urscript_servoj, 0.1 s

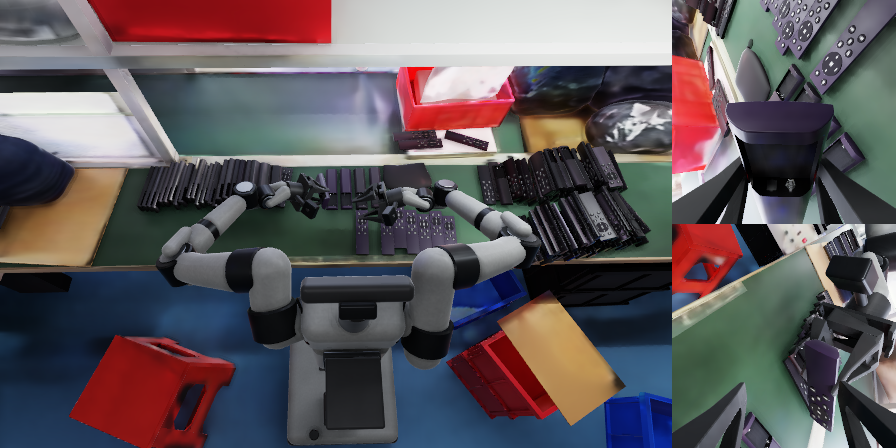R joints -47 56 -63 -92 -10 -59 -21, 370 -52 202, -8 93 -35, 51 34 79, 57. L joints -35 57 -48 -102 -22 -36 -26, 444 54 163, 19 -82 -54, -47 41 -78, 41. Camera -184 47 1194, 45 -3 -89, -4 -100 1
servoj([-0.8128, 0.9697, -1.1056, -1.6051, -0.1819, -1.0320, -0.3585]) # right
rq_move(92) # right
servoj([-0.6079, 0.9979, -0.8341, -1.7862, -0.3785, -0.6315, -0.4618]) # left
rq_move(139) # left

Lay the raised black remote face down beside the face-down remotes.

servoj([-0.8547, 0.9543, -1.1140, -1.5761, -0.2359, -1.0150, -0.4446]) # right
rq_move(90) # right
servoj([-0.6521, 0.9172, -0.8153, -1.7062, -0.4932, -0.6596, -0.5507]) # left
rq_move(169) # left
